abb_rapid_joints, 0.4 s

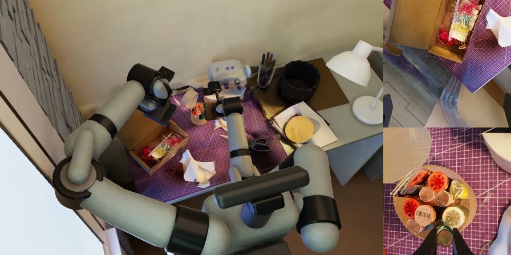R joints 6 -22 -1 -108 -30 76 -27, 544 -74 77, 51 30 -80, 8 -95 -30, 12. L joints -102 54 -79 -108 103 70 11, 391 153 396, 28 -1 -96, -65 -74 -18, 89. Camera -209 193 1293, 50 -13 -86, -26 -96 0
T_ROB_R: MoveAbsJ [5.8,-21.7,-0.6,-107.5,-29.9,76.2,-27.4], vmax, fine, tool0;
T_ROB_R: g_MoveTo 12.1;
T_ROB_L: MoveAbsJ [-101.9,54.0,-79.2,-107.7,102.5,70.3,10.9], vmax, fine, tool0;
T_ROB_L: g_MoveTo 89.1;

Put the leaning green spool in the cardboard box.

T_ROB_R: MoveAbsJ [3.8,-19.9,-1.2,-110.3,-29.5,80.5,-28.5], vmax, fine, tool0;
T_ROB_R: g_MoveTo 6.1;
T_ROB_L: MoveAbsJ [-101.9,53.9,-79.6,-107.9,102.8,69.9,11.3], vmax, fine, tool0;
